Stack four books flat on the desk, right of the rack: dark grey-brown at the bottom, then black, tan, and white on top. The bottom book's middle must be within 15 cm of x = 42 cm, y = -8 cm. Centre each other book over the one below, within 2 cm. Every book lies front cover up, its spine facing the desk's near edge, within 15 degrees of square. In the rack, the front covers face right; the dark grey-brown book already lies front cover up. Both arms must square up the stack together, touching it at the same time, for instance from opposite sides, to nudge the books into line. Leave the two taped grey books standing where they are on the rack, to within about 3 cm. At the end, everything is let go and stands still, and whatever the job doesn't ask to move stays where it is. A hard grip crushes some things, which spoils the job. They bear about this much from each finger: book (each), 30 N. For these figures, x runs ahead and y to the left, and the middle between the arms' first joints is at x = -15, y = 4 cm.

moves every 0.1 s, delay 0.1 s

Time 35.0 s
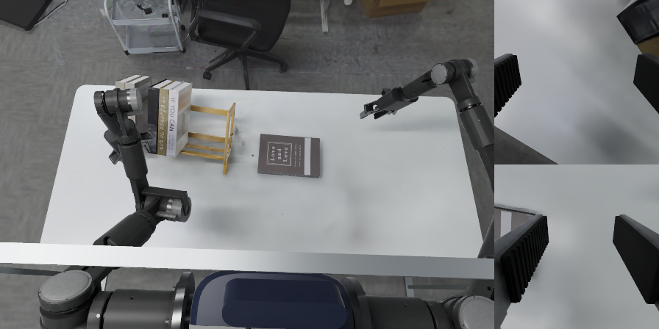C570 R620765399479596517598520506048e668691310 L417767355497600496577505563076e437742311

R501500500
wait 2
L500499503500502500500e498499501
L500496512502508500500e492497504
L500493522503516500500e485495507
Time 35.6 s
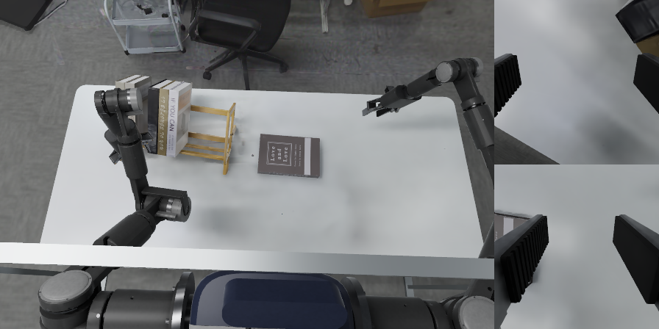C570 R620765399479596517598521506048e669690310 L417767356498600496579504561076e436742311

L501490529504521501500e478492510
L502489532504525501500e473489512
L503489532503528501500e470487513
L504489528501528501500e468484513
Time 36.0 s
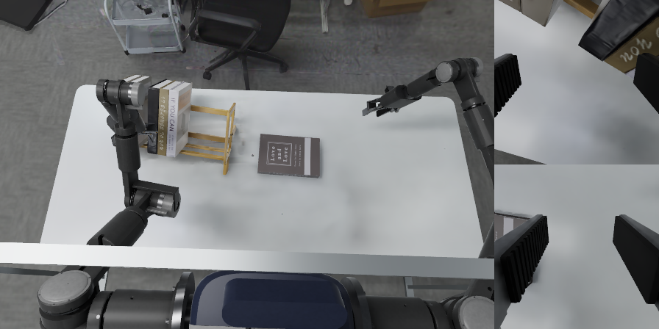C570 R620765399479596517598521506048e669690310 L420763368498600502595501530076e428739315

L504491522500526501500e468483512
L503493516499523500500e471484510
L502496511498520500500e475486508
L501497507498514500500e481488506
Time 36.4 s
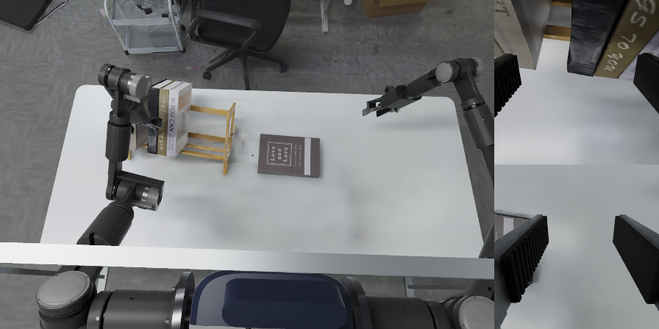C570 R620765399479596517598521506048e669690310 L423760377500600502600500492076e417733320

L499498503499508500500e488493503
L499499501500503500500e495497501
L499499501
hold
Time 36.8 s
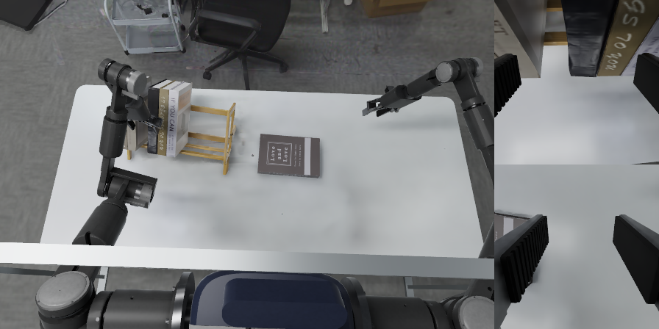C570 R620765399479596517598521506048e669690310 L424760378500600501598500482076e412731321

hold
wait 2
L501503503500500500460
L501507507500500500460
L502508508500500500461
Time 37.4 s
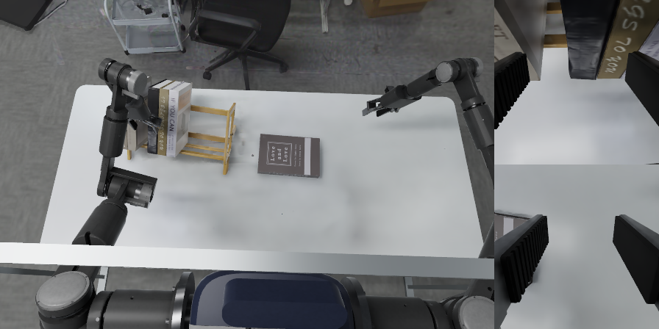C570 R620765399479596517598521506048e669690310 L424761379500600501598500482057e412730321

L502508508500500500481
L500504508
L499501508
L494499507
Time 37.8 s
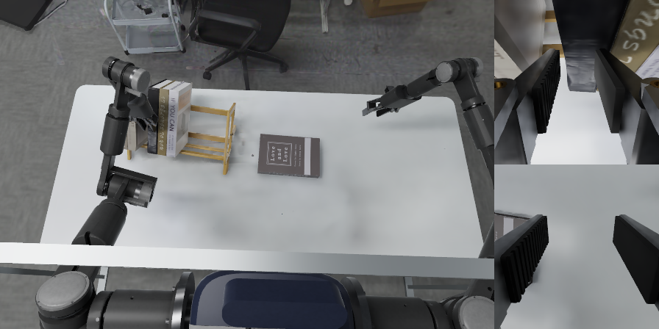C570 R620765399479596517598521506048e669690310 L425763383501600501598500482026e411729322

L489499505
L486500504
L486500504
L492500502
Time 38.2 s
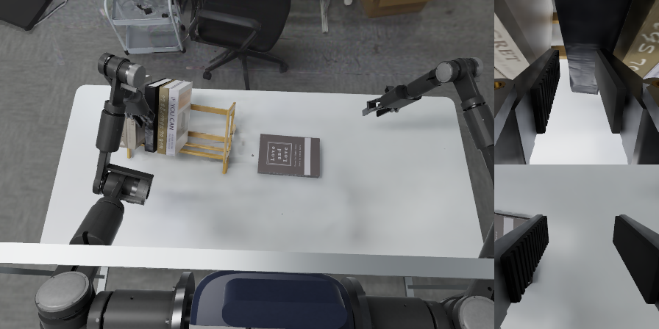C570 R620765399479596517598521506048e669690310 L421763385500600501598500481026e409728322

L498491500500500500528
L502482498500500500528
L508478509500500500520
L512477521
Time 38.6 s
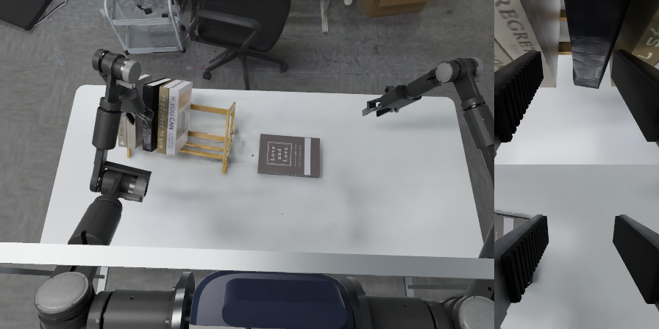C570 R620765399479596517598521506048e669690310 L419759385500600501598500482052e409725324

L508485515
L503494504
hold
hold
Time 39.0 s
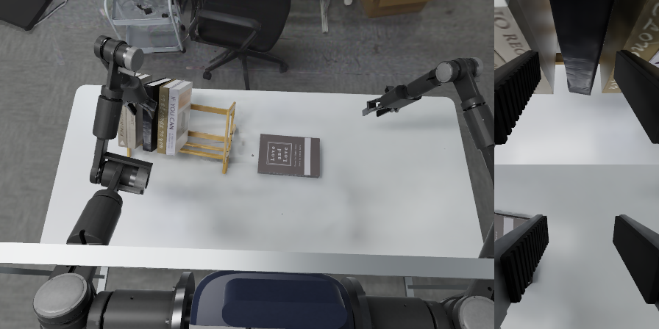C570 R620765399479596517598521506048e669690310 L422753390500600501598500482053e411718327

L501504505
L501508509
L501510509
L502510509
L502510509
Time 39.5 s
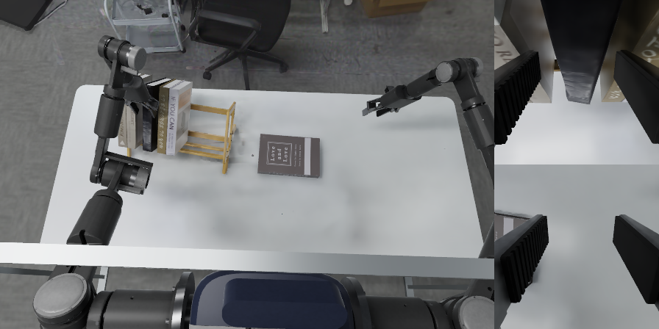C570 R620765399479596517598521506048e669690310 L423757393500600501598500482053e411718327

L502510509
L501510509
L501506506
L500502502500500500495
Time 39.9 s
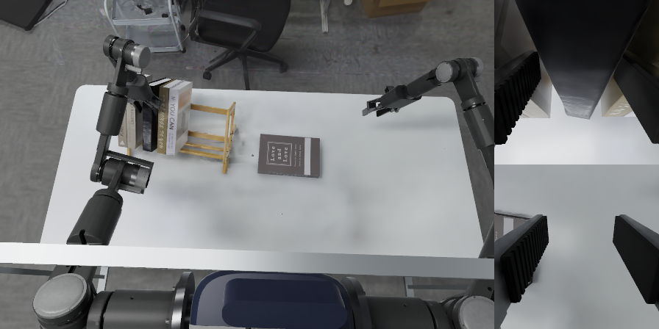C570 R620765399479596517598521506048e669690310 L424761397500600500598500482053e412717328

L500500500500500500495
L500500500500500500495
L500500500500500500491
L500500500500500500491
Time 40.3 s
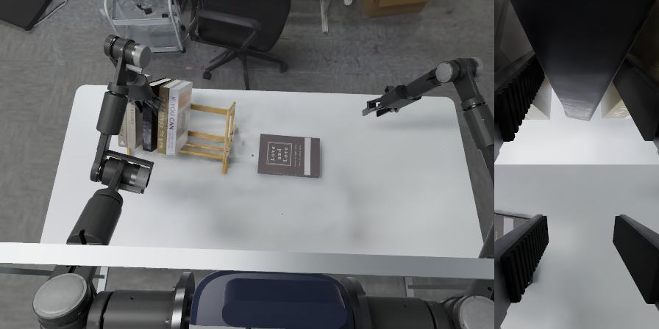C570 R620765399479596517598521506048e669690310 L424761397501600501598500482048e412717328

L500500500500500500491
L500500500500500500491
L500500500500500500495
L500500500500500500492
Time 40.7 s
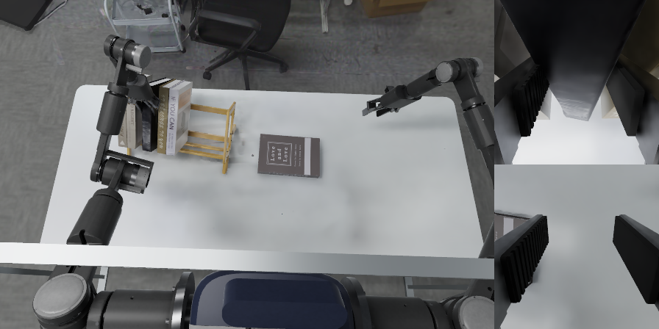C570 R620765399479596517598521506048e669690310 L424761397501600501598500482037e412717328

L500500500500500500495
L500500500500500500495
L500484498500500500505
L499468496
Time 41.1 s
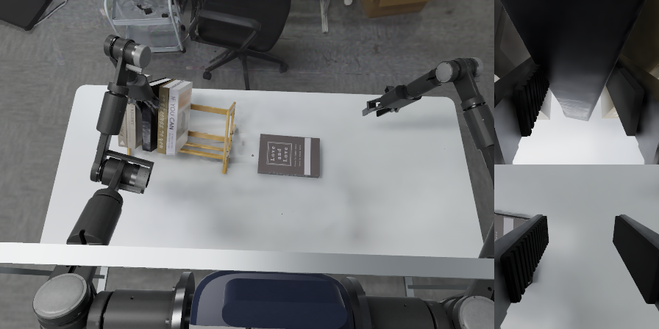C570 R620765399479596517598521506048e669690310 L423760396500600500598500482035e412715329

L498456488499500501505
L497451479497500501500
L496450477497500500500
L496450476497500500500
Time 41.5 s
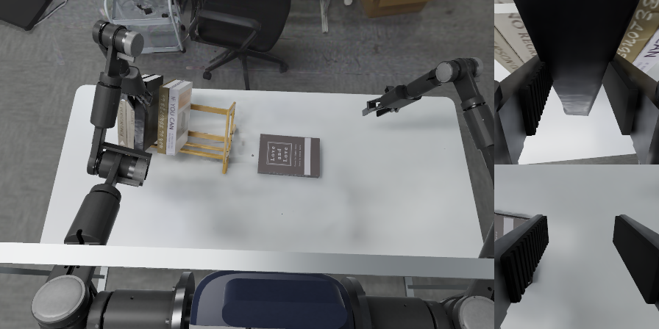C570 R620765399479596517598521506048e669690310 L421741388498600496598501482034e412707331

L496450476497500500500
L496450477497500500500
L496450477497500500500
L496450476497500501500
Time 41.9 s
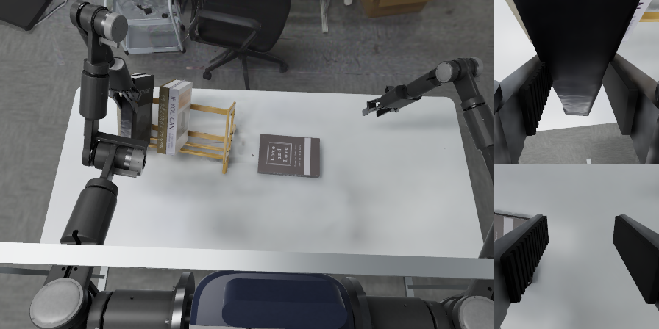C570 R620765399479596517598521506048e669690310 L419723379498600490598500482034e413698334

L498470487
L500491498
hold
hold
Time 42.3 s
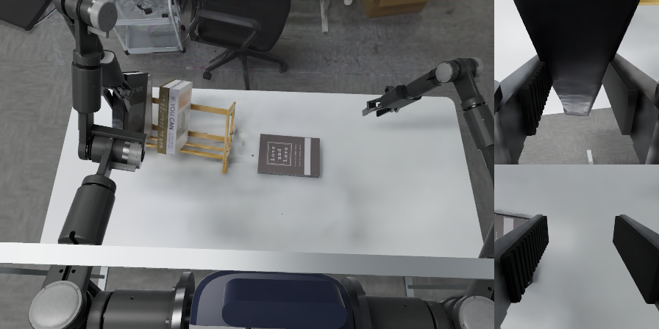C570 R620765399479596517598521506048e669690310 L418713374497599489598501482034e415692335

L509500501501503498500e503502500
L532502502504509494500e510507500
L560502501507517488500e519514500
L581501495509524484500e526518499
L592497484510528482500e530521498
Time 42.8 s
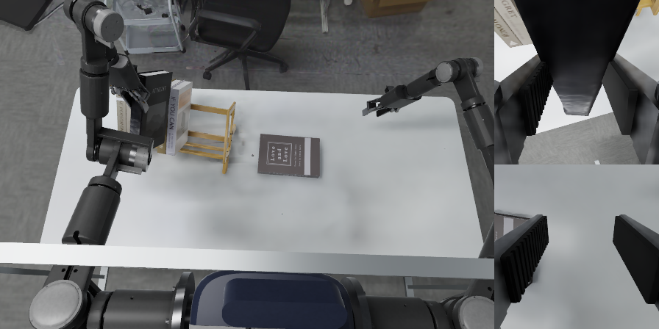C570 R620765399479596517598521506048e669690310 L436713374509599495593490464034e419695334

L592494472509528482500e531521496
L581492465507526483500e529519495
L561492466506522487500e524515495
L536495476504513492500e515509497
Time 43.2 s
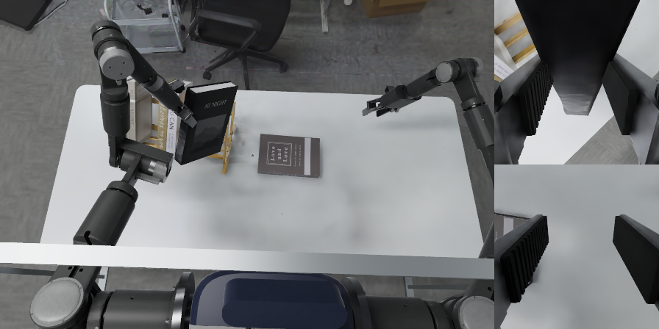C570 R620765399479596517598521506048e669690310 L471710361533595498567475430034e430702333

L515498490501505497500e506504498
L503500498
hold
hold
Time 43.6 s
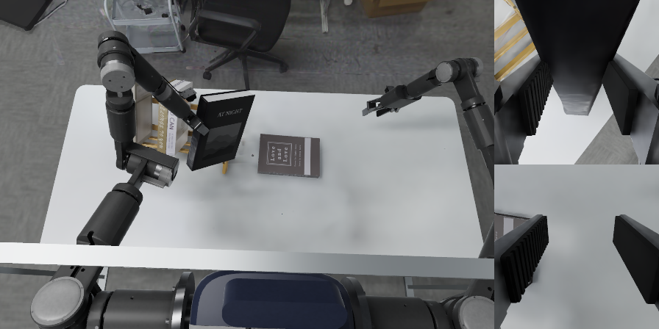C570 R620765399479596517598521506048e669690310 L477709357537593497560473425034e434704332

hold
L502501500e500502500
L507505501499499498500e500506498
L513510503498497496500e501511497
L519516505497495495500e501517495
L525521507496494493500e501522493
